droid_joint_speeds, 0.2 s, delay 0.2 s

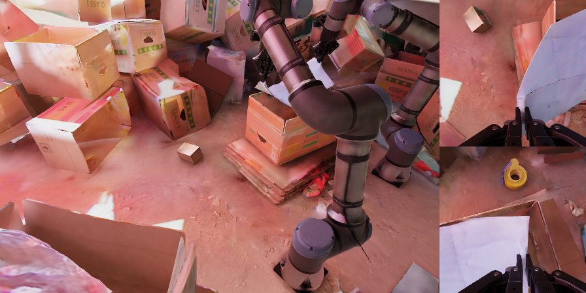R joints -51 -83 -76 -107 74 64, 469 -276 486, 22 -18 -96, -44 -90 7, 8. L joints -109 -106 -45 -125 98 -3, 474 125 500, -5 16 -99, -28 -95 -14, 8. Camera -163 911 940, 59 -52 -62, -65 -76 0

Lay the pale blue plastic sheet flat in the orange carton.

[-0.10, 0.05, -0.04, 0.00, 0.01, -0.09, 1.00, -0.12, -0.10, 0.15, -0.08, 0.02, -0.12, 1.00]
